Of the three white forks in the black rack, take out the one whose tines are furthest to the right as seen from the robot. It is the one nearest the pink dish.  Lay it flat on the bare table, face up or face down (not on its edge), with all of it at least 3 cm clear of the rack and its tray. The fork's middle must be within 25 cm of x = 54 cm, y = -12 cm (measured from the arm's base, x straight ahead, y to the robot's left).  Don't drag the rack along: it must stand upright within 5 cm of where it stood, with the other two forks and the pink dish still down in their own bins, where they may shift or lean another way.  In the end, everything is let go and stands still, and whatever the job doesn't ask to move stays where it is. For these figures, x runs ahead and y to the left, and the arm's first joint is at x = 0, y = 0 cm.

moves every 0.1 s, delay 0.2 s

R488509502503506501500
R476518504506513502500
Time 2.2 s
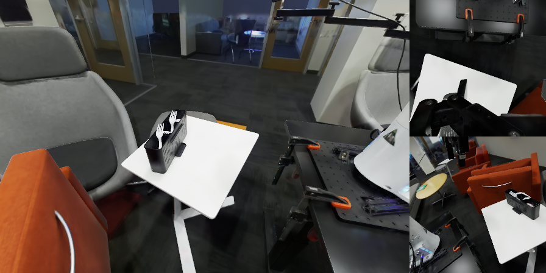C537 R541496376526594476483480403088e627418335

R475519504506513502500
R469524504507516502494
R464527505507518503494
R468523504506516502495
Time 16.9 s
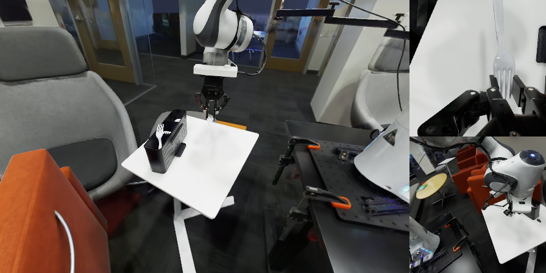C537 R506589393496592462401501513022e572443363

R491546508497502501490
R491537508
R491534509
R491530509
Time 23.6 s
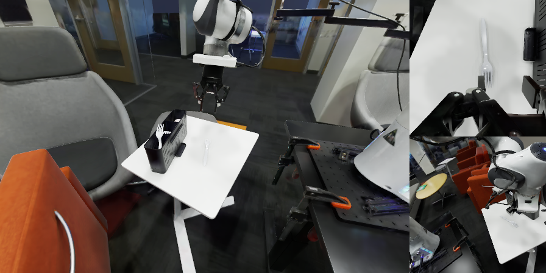C537 R504580397492590458401498515049e575441364

R502502502
R500502502
R499501502
R498501502
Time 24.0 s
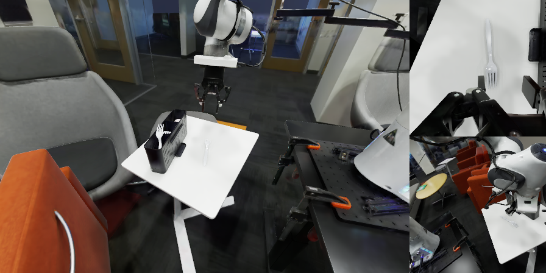C537 R506581396494590457401500514049e575441364

R497501502
R497502502
R498502502
R499503501
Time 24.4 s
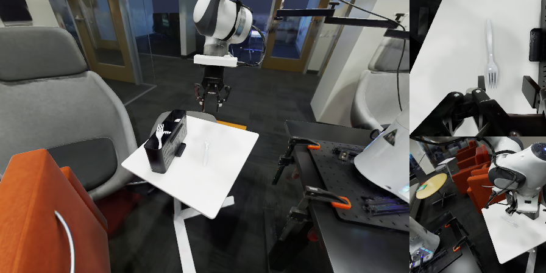C537 R505580397494590457401501514049e575441364

R500502501
hold
hold
hold
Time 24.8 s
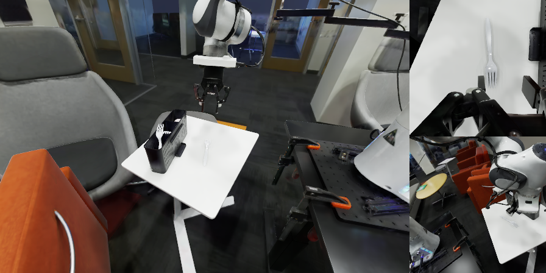C537 R505581397495590457401501514049e574442364

hold
hold
hold
hold
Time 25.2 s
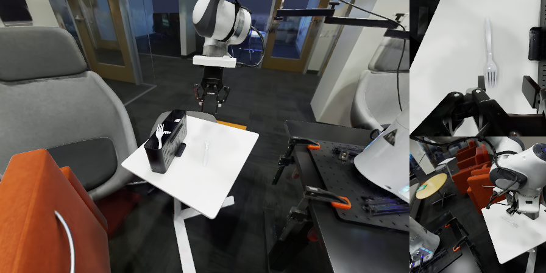C537 R505581397495590457401501514049e574442364

hold
hold
hold
hold
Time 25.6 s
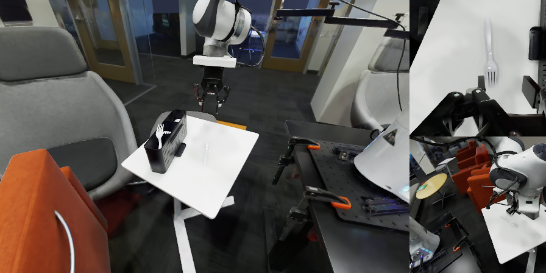C537 R505581397494590457401501514049e574442364

hold
hold
hold
hold
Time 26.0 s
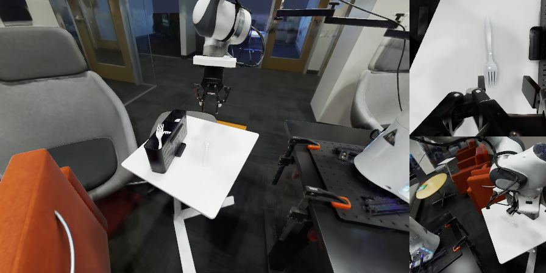C537 R505581397494590457401501514049e574442364

done
